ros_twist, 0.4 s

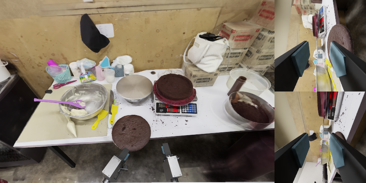R 375 -143 112, 98 15 10, 10 2 -99, 38. L 345 69 112, 85 -51 -9, -8 4 -100, 37. Base. Camera 73 3 837, 72 0 -70, 0 -100 -1

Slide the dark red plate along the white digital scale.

right_twist: {linear: {x: 0.000, y: 0.000, z: 0.000}, angular: {x: 0.00, y: 0.00, z: 0.00}}
right_gripper: {position: 0.036}
left_twist: {linear: {x: 0.000, y: 0.000, z: 0.000}, angular: {x: 0.00, y: 0.00, z: 0.00}}
left_gripper: {position: 0.036}
cmd_vel: {linear: {x: 0.046, y: -0.014}, angular: {z: -0.033}}
